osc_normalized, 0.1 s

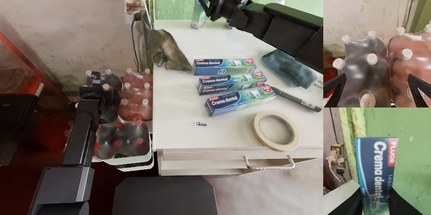R 804 -133 108, 76 65 1, 65 -76 0, 34. L 609 272 -172, 84 9 -53, 1 -99 -15, 99. Base. Camera 218 25 341, 51 -1 -86, -1 -100 1

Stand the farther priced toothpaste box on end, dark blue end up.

[0.005, -0.004, -0.015, -0.006, 0.000, -0.008, -0.41, 0.000, 0.000, 0.000, 0.000, 0.000, 0.000, -0.98, 0.000, 0.000, 0.000]
